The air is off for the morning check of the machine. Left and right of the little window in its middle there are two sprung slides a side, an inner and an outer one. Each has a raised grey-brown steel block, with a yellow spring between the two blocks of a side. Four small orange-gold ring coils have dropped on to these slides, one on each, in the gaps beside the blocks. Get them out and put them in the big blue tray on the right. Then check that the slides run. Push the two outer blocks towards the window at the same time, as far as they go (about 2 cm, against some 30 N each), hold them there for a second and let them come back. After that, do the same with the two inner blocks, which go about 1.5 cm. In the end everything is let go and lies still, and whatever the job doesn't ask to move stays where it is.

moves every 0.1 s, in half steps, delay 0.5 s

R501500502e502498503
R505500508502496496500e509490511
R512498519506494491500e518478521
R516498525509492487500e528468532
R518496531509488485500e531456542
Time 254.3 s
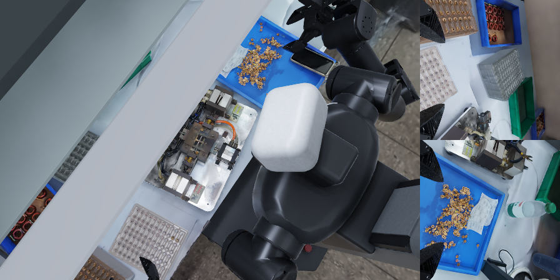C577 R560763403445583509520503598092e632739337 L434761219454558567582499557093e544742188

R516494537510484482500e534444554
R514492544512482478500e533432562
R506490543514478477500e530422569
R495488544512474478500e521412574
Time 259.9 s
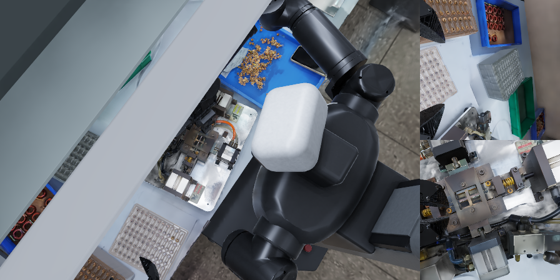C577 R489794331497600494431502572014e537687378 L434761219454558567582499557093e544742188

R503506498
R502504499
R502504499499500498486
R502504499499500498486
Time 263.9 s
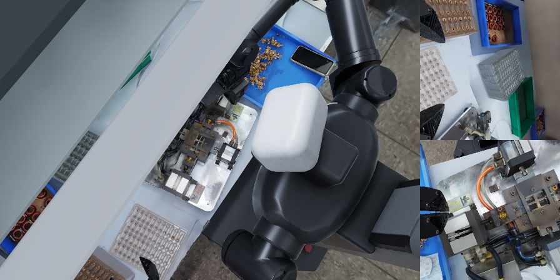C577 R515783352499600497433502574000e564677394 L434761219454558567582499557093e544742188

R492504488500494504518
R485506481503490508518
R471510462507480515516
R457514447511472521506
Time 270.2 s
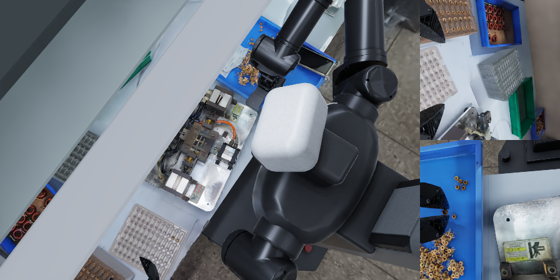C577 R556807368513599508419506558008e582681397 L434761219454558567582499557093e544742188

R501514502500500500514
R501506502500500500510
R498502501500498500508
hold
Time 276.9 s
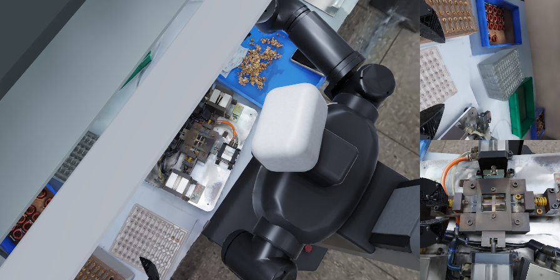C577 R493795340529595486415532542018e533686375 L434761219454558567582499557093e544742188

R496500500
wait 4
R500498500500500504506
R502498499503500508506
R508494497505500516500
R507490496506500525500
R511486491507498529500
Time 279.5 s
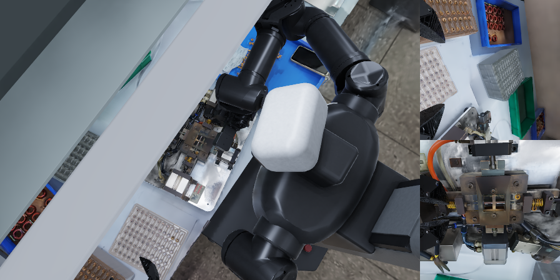C577 R497791338454587518422451540023e556710384 L434761219454558567582499557093e544742188

R507506503508500505500
hold
hold
hold
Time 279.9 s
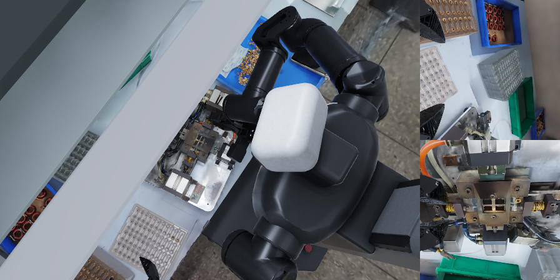C577 R498793337439574528434432534023e558718380 L434761219454558567582499557093e544742188

hold
R499502498
R497506499
R494510502e479476504
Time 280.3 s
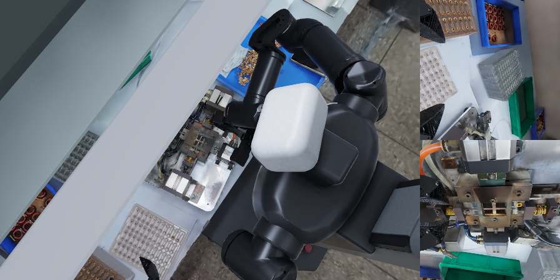C577 R499794337436570532437429531023e556718379 L434761219454558567582499557093e544742188

R493514504e473468506
R488510510
R489510509
R490508506
R490504506e481476503
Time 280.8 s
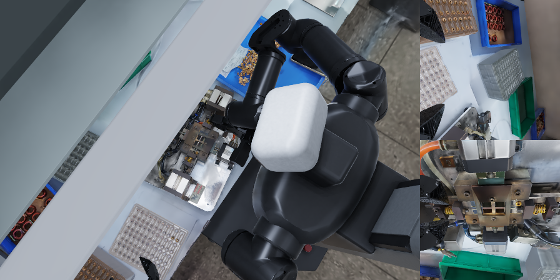C577 R499795336436570531438429532023e555718379 L434761219454558567582499557093e544742188

R493504507e478472502
R491504508
R488504508
R485504510
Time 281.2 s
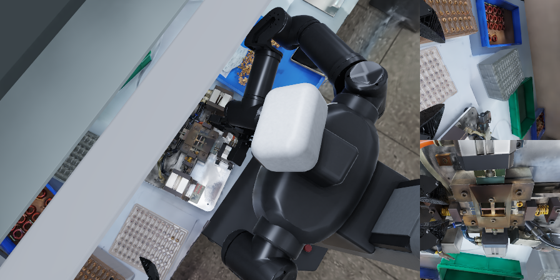C577 R497797338436570531438428531023e552714379 L434761219454558567582499557093e544742188

R481504512
R500500500500500500500
R500500500
R498506501
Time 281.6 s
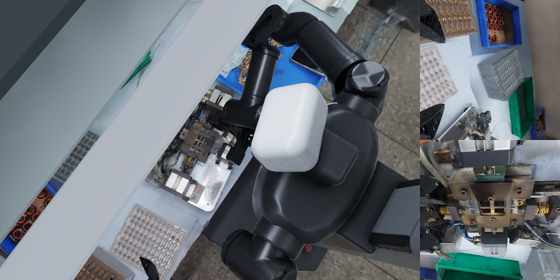C577 R496797338436570531437429531023e549711380 L434761219454558567582499557093e544742188

R503504498
R505502497
hold
hold
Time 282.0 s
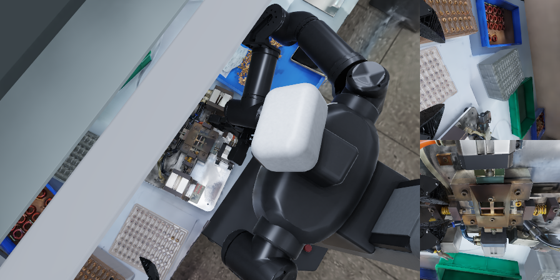C577 R497796337436571530436429531023e549710380 L434761219454558567582499557093e544742188

R508496497
R513488494
R516482492496500493500
R515478493494500490500e485456510
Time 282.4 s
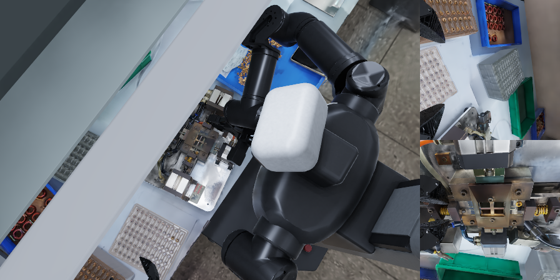C577 R497797337436570531437429531024e549711379 L434761219454558567582499557093e544742188

R502480499490500488494e480442513
R497488502489498483494
R493488507490498485495
R489488505490498485500
R492490505490500485500
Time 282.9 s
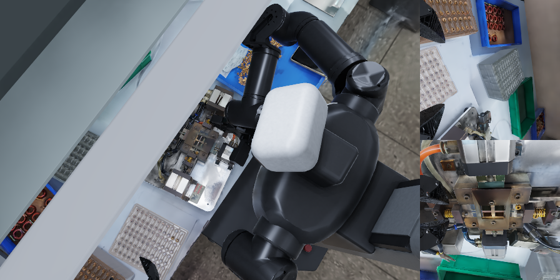C577 R500795336438573530435432533024e549709380 L434761219454558567582499557093e544742188

R489488505490500485500e494448509
R490492506489500483500e494446509
R487490509490498485500
R489494509489500483500
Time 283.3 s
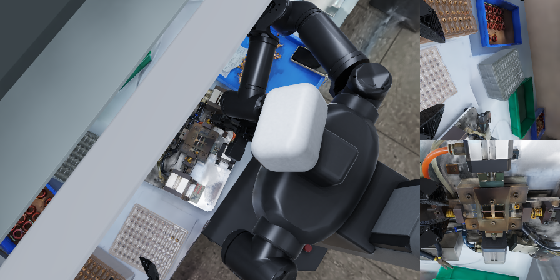C577 R500793336448582523426443537018e547699383 L434761219454558567582499557093e544742188

R488494508489500483500
R487492509489500483500
R488492508490500480500
R488494510490500480500
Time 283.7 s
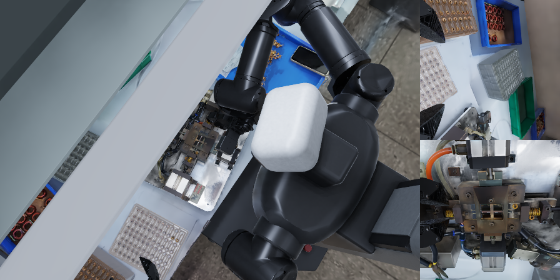C577 R499792336459590515420457540018e546691384 L434761219454558567582499557093e544742188

R487496509490500480500
R490498511488500477500
R488498510487500475500
R487500513488500477500
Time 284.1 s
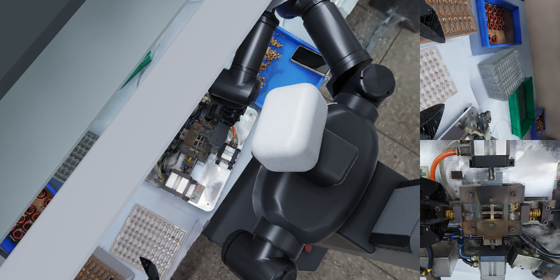C577 R499792336472596507414472543018e547685385 L434761219454558567582499557093e544742188

R489500512488500477500
R491500513489500476500
R489502512489500476500
R489504509489500479500
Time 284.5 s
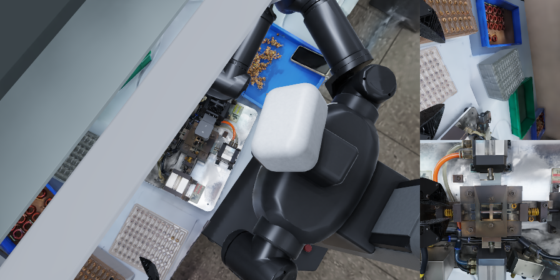C577 R497792337489599497411491544018e545679384 L434761219454558567582499557093e544742188

R490504511490500480500
R494506509491500482500
R495508508492500484500
R497512507493500485500
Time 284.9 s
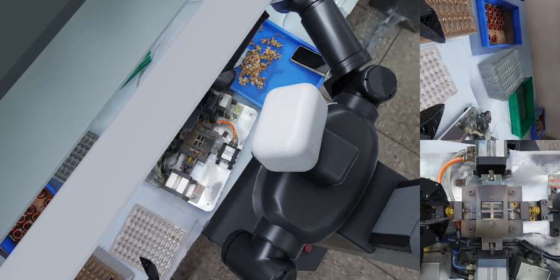C577 R495792338507599487411511543018e542676382 L434761219454558567582499557093e544742188

R496516505494500487500
R499520503496500490500
R501522502497500492500
R502516499
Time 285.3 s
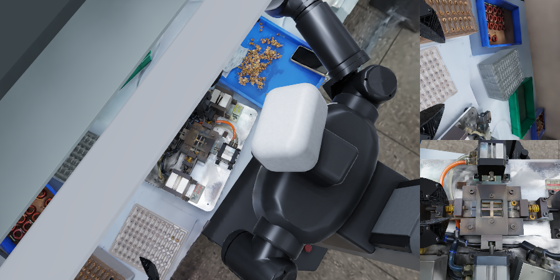C577 R494793339520596480413527541018e537677378 L434761219454558567582499557093e544742188

R502512499
R502506499
Re505510504
Re505508504
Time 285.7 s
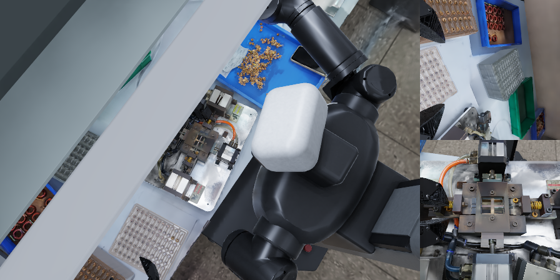C577 R493796340527593476415535540018e534680376 L434761219454558567582499557093e544742188

hold
hold
hold
hold
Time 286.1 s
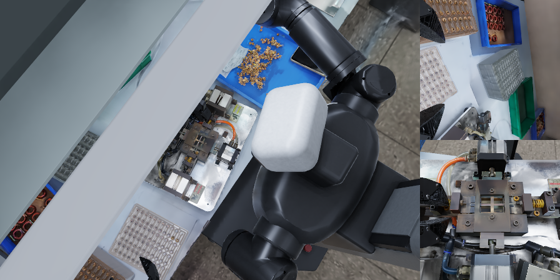C577 R493798339529593476416536540018e533682375 L434761219454558567582499557093e544742188

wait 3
R500502500
R500504500
R500506500
R498508501
R498506501
R499506503
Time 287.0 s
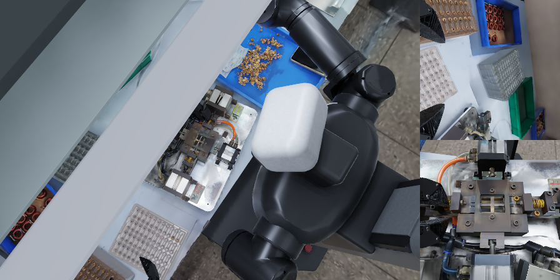C577 R493798339529593476416537540018e534683375 L434761219454558567582499557093e544742188

R499504503
R499504503e505514504
R498504504e505514504
R497504502
